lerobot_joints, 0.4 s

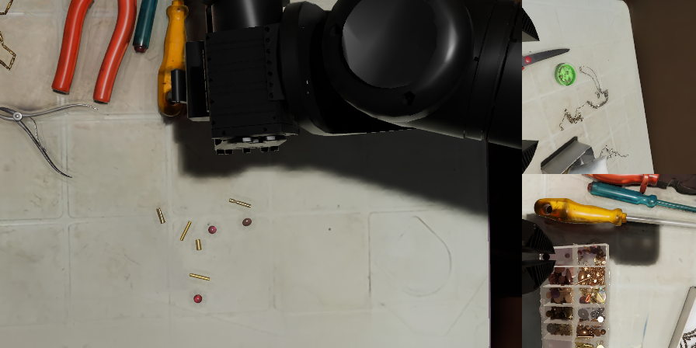R joints -85 -28 109 -99 -161 18 -67, 373 -40 34, -1 0 -100, 6 -100 0, 6. L joints -1 9 16 -135 -34 70 -63, 471 339 155, 79 -21 -58, -27 -96 -2, 94. Camera 311 -3 727, -1 -9 -100, 0 -100 9
{"right_j1.pos": -84.5, "right_j2.pos": -27.6, "right_j3.pos": 108.6, "right_j4.pos": -99.1, "right_j5.pos": -160.7, "right_j6.pos": 17.6, "right_j7.pos": -66.5, "right_grip.pos": 7, "left_j1.pos": -1.0, "left_j2.pos": 8.8, "left_j3.pos": 16.0, "left_j4.pos": -134.9, "left_j5.pos": -34.4, "left_j6.pos": 70.5, "left_j7.pos": -63.0, "left_grip.pos": 100}

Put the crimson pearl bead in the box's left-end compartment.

{"right_j1.pos": -84.5, "right_j2.pos": -27.5, "right_j3.pos": 108.5, "right_j4.pos": -99.1, "right_j5.pos": -160.6, "right_j6.pos": 17.6, "right_j7.pos": -66.4, "right_grip.pos": 0, "left_j1.pos": -1.0, "left_j2.pos": 8.8, "left_j3.pos": 16.0, "left_j4.pos": -134.9, "left_j5.pos": -34.4, "left_j6.pos": 70.5, "left_j7.pos": -63.0, "left_grip.pos": 100}
